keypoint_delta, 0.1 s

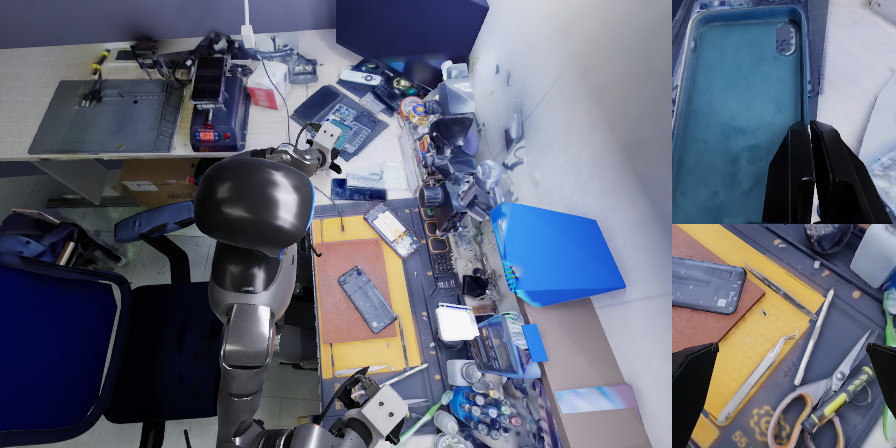R 87 663 -49, 50 68 54, 71 3 -70, 82. L 3 719 532, 46 60 65, 81 0 -58, 3. Camera 800, 0 92 40, 100 0 0

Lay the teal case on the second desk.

R512503514466504501486503525 L487500512474491525479490515
